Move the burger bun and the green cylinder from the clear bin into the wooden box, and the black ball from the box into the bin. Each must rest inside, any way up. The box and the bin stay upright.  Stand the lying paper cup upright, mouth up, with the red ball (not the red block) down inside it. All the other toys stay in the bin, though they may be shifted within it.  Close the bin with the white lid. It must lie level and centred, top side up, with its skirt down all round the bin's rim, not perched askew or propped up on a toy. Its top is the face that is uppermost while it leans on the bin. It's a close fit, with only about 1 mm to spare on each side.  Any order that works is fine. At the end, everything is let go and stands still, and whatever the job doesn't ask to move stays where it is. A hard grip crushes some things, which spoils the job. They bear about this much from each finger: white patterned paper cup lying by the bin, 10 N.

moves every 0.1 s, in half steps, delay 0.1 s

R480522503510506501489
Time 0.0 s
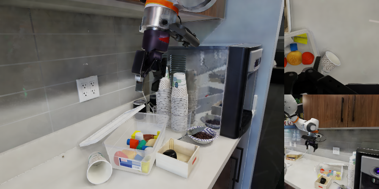C517 R503538372483597485451478416089e617444326

R459544508521512501489
R451554508527514501491
R443566506531518500500
R439570511533520501500
R445562513530518501500
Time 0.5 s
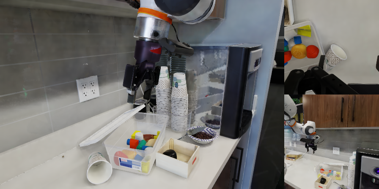C517 R496545372481598499445489417078e613444327

R442564516531520502500
R438564520533520504500
R442558519530520504500
R438562518528520505500
R431562519528520505500
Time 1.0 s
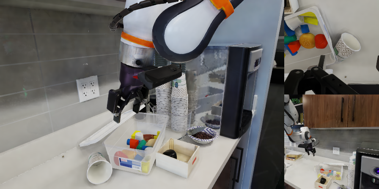C517 R487557374482596521436505423078e602445331

R431554519526518505500
R424558518528520505500
R418562518530520507500
R425556516527520504500
R422560514528520503500
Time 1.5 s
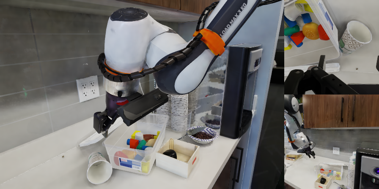C517 R477568376483590541428517432078e588449338

R420560516531522502500
R425554519531520502500
R422560519533520504500
R420564522535520504500
R424556521533520504500
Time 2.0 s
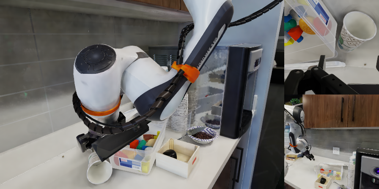C517 R467579377487581558421527445078e572458343

R430560523530518504500
R435558526526514505500
R442554530524512504500
R452544529520510503500
R464534529514506503500
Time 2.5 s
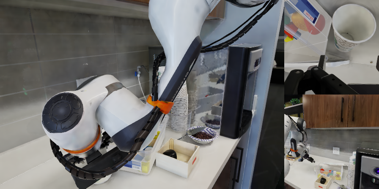C517 R458590380492571570416533457078e557470342

R472526526510504501500
R479518524507502501500
R483514523507502501500
R486512520506500503500
R486512517506500503500
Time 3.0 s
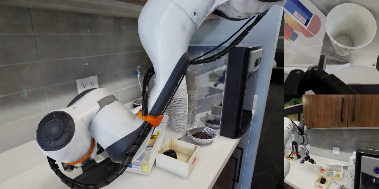C517 R456596383494569572415534460078e552476343

R487514516
R486514514
R486508511
R486504509
R486500506
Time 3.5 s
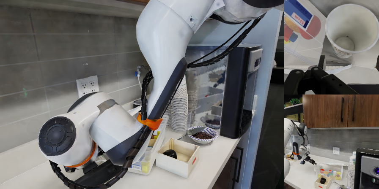C517 R456599385494568573415535461078e551478343

R486500506
R487500504
R489500503
R493502501
R494502500
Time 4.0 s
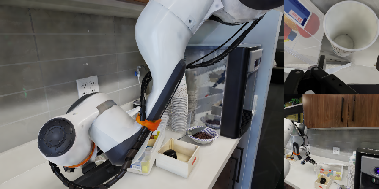C517 R454598386493567574415535461078e551478343

hold
hold
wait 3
R503510508
R504522518
R505532527
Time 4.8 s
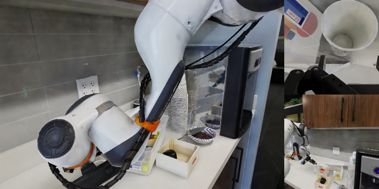C517 R454599386493567574415534461078e550479343

R505538530
R502530524
R499520513
R497508506
R499508501
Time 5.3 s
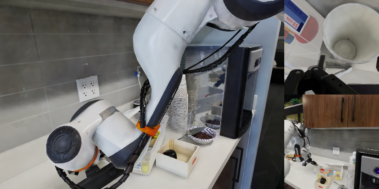C517 R455604390493567574415535461078e549482344

R501510501
R504516501
R507520501
R509522503
R509520503
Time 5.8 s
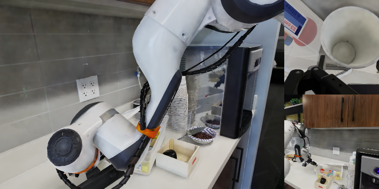C517 R455606390493567574415535461078e548483344

R509520503
R507520501
R504516501
R503510500
R503506500
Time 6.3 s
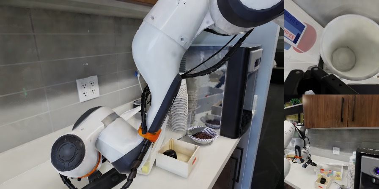C517 R456609390493567574415535461078e547484345

R503506500
R503506500
R503506500
R503506500
R503506500
R503506500
R503508500
R504512499
R504512499
R504512499
R504512499
R504512499
R504510499
R504510499
R504510499
R504510499
R504492490
R501474482500500500500
R502458463496502499500
R505444443493502499500
R511434446480510492500
R519426457469514486500
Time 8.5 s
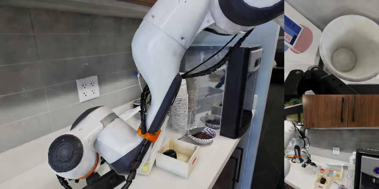C517 R454608386492569572414532460078e548483345

R527424476462516482500
R525426488457518481500
R525434491455518481500
R525444486453516479500
R525452480452516481500
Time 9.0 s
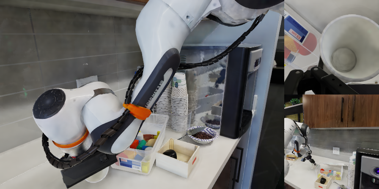C517 R456600382504585553412528463078e553478349

R524456473450516482500
R525460469449516484500
R522462466450514485500
R521468464449514486500
R518472462448514488500
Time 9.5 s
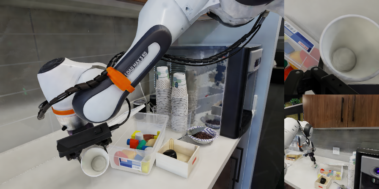C517 R459595380515596525409523466078e556477356

R517478457446512489500
R514482457445512491500
R512486456443512492500
R509486453442512494500
R508488452442512496500
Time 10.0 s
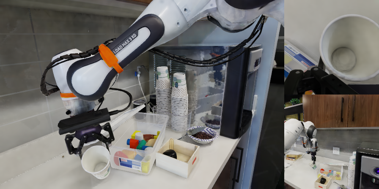C517 R461594376518598494405516471078e558480364

R507488450442512499500
R506488448441512501500
R505488446442512502500
R505488446441512503500
R505486446442512505500
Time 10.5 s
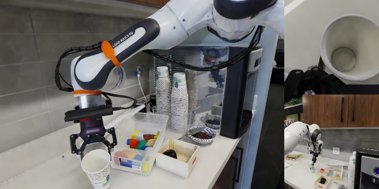C517 R462596372514591461402506480078e560485373

R504482453455506503500
R501478462470500502500
R500472466482496502500
R497468466489492500500
R498476467489492500500
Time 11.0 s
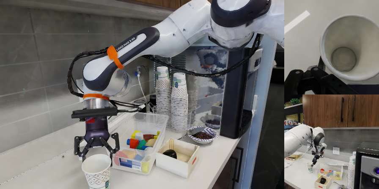C517 R463598369508583445401501486078e562490379

R501490473490492499500
R503504480493494499500
R503514483494494500500
R501516484494496500500
R500508489
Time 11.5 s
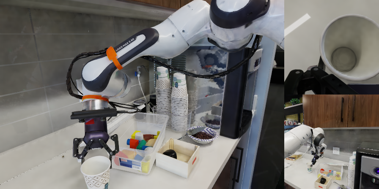C517 R463599367510581443401501485078e562491379

R497508492
R496508493
R496510493
R496512493
R496508493
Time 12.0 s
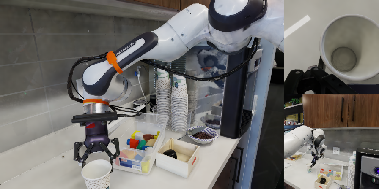C517 R463602366510580441401501485078e561492380

R496502493
R496502493
R496502493
R496502493
R496502493
R496500493
R496498496
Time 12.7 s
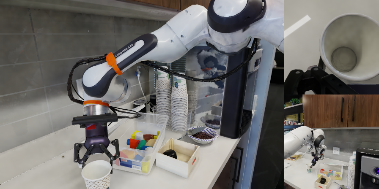C517 R463603366510580441401501484078e561493379

R499496499
R501496501
R503496503
R504496501
R503496500
R504496499
R504496499
R504496499
R504496499
R504496499
R504496499
R504496499
R504496499
R504496499
R504496499
R503496500
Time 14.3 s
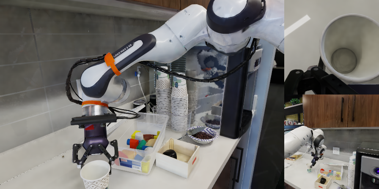C517 R462603365510580441401500483078e560493379

hold
hold
hold
hold
hold
R501502499500500500511
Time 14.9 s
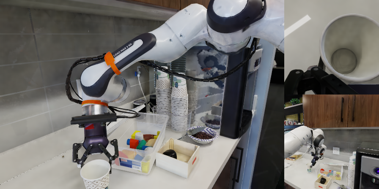C517 R463602365510580442401500483078e560493378

R501502499500500500511
R501502499500500500509
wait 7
R497478517
R493456533
R493436550
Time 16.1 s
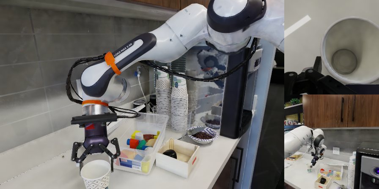C517 R463602366510580441401500483088e561492379

R491422558501500501500
R506430568510502513500
R522442572519502524500
R530464555517502522500
R547474555523502528500
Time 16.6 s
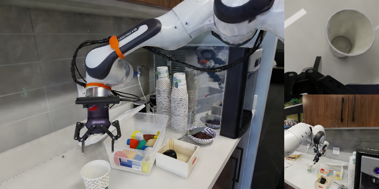C517 R463590378504584446401495485088e566485379

R557480556527502532500
R547486538523502525500
R558486543526502528500
R557484550530502532500
R563488562534504539500
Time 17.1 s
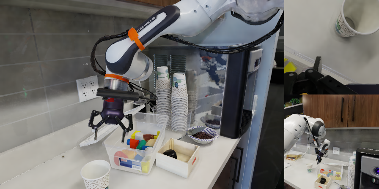C517 R470587388487590457403479486088e578472377

R570488569536504541500
R576494571539504541500
R573500571539504541500
R554526556536502535500
R533546541529500528500
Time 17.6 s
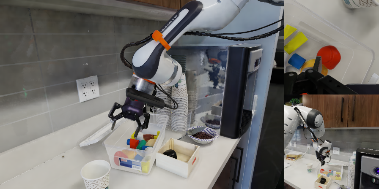C517 R481588402462590478411458484088e590462374

R512552525521500521500
R486550511511498514500
R469544503506498511500
R462536502503498508500
R460532506501498507500
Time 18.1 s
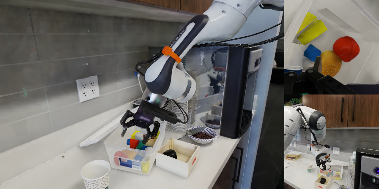C517 R487597405455588487414453480088e593464378

R460526506503498506500
R460522509503498506500
R459520510503498506500
R461520512503496506500
R459522513503496506500
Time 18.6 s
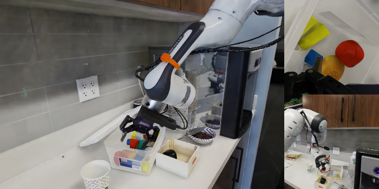C517 R487601404454588488414453481088e591467381

R462518513503496506500
R462514513503498506500
R465508513503498506500
R465506513503498506500
R466504512504496504500
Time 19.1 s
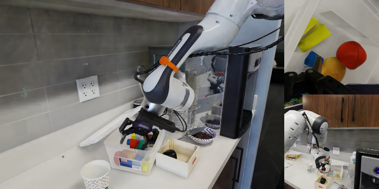C517 R486604404454588487414452481088e590469382

R466504512504496504500
R470504510
R479504507
R490504504
R499502504
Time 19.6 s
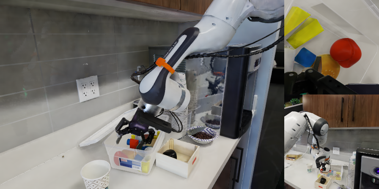C517 R482604405452587488415451479088e588471383

hold
R503498500
R504496499
R503496497
R503496497
R503496497
R503496497
R503496497
R503496497
R503496497
R503496497
R503496497
R504496499
R504498499
R504498499
R504500499
R504500499
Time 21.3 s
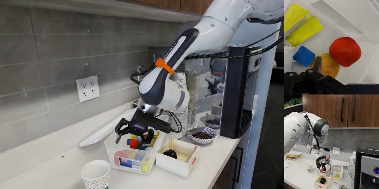C517 R481604406452587488416451478088e588472383

hold
hold
hold
hold
hold
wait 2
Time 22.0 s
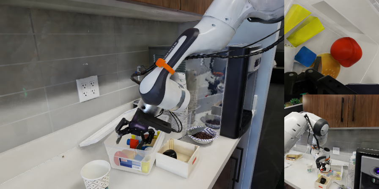C517 R482604406453587488416451478088e588471383

hold
hold
R494504500504496490481
R490510502510490482481
R486518500510490482482
R476520502507494487493
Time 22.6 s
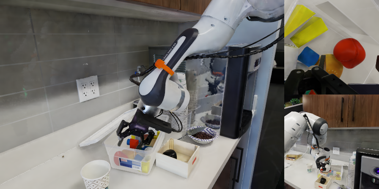C517 R482606405456589489414455476073e586471381

R475524500504496493500
R479532504
R483538509
R480540509
R477542506
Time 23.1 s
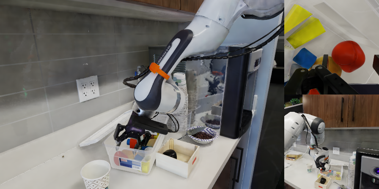C517 R480607404460591491413459473069e580471378

R476542505
R475542503
R473542505
R475538506
R476532507
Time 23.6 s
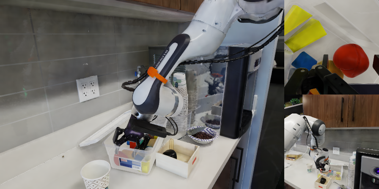C517 R479611404461591490413459473069e578473379

R480528509
R482524510
R483522509
R485520507
R487516504
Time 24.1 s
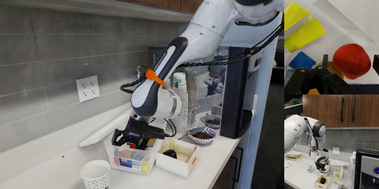C517 R478613405461591490413460473069e577475380

R493510501
R497502503
R501498501
R503496500
R504496499
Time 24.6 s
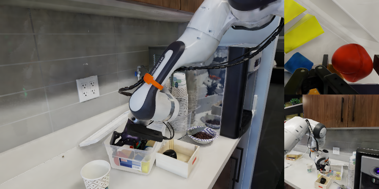C517 R476615405460591490413459473069e575477380

R504496499
R504496499
R504496499
R504496499
R504496499
R504496499
R504496499
R504496499
R504496499
R504496499
R504498499
R506498497
R504500499
hold
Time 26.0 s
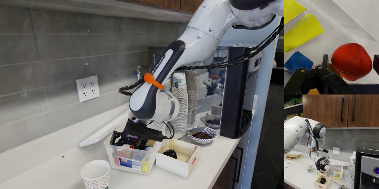C517 R476615405460591490413459472069e575477380

hold
hold
hold
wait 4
R499500499500500500460
R499500499500500500460
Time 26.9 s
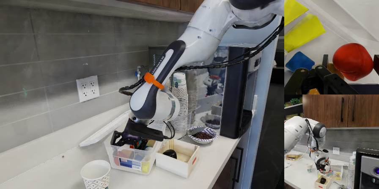C517 R477615405461591490413459473068e575477380

R499500499500500500460
R501502499500500500460
R501506499500500500460
R501506499500500500460
R501506499500500500460
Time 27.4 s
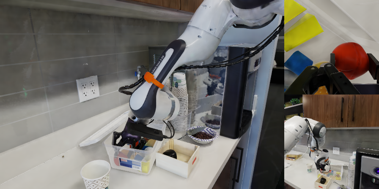C517 R476614405460591491413459472049e576476380

R501506499
R501506499
R501506499
R501506499
R501504499
R501504499
R500504500
R500504500
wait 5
R513468504
R524434510
R530392510501500493490
R533356510503500486490
R523322500505498477490
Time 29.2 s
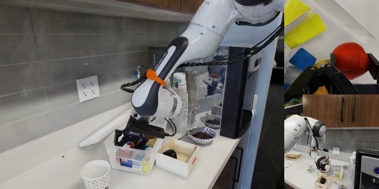C517 R479611406461592490412460473049e578473378

R514350494507500482490
R510344487510500476490
R505348477511500472490
R504342470512500465490
R485370452512502470490
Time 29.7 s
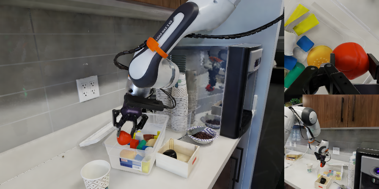C517 R481588405475596491408474471049e582460363

R471402435511502477490
R464440425508502483490
R461470420507502484490
R458482423506502486490
R454486424507502487490
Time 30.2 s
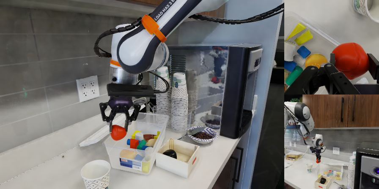C517 R477577390488599495405487470049e581455353

R448488424506500489490
R445492424507500490490
R445492430507500490490
R454490452506502491490
R459486462504502493490
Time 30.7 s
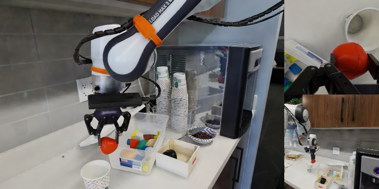C517 R471579374495600497405494469049e577457350

R461484471506502494490
R463482475506502494490
R464482476504502496490
R467482479504500496490
R470480485506500497490
